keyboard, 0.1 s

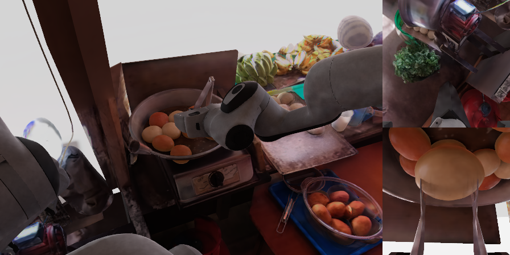R 32 658 806, -29 40 87, -94 2 -33, 53. L -307 576 342, 1 100 0, 50 0 87, 78. Camera 983, 0 67 74, 100 0 0

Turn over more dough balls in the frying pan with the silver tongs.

R> d2 f10 s4 x1
